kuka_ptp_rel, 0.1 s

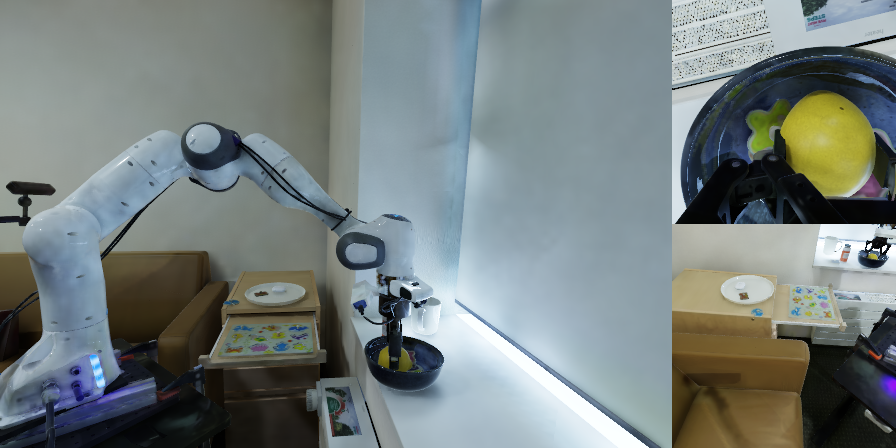R joints -23 48 -29 -91 28 132 -4, 476 -504 80, 0 0 -100, 87 49 0, 61. Camera -204 -851 506, 79 60 -13, 61 -79 0

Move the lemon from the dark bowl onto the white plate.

PTP_REL {A1 1.08, A2 -2.02, A3 -0.73, A4 -0.82, A5 -0.79, A6 -1.01, A7 0.82}
GRIP(21.2)
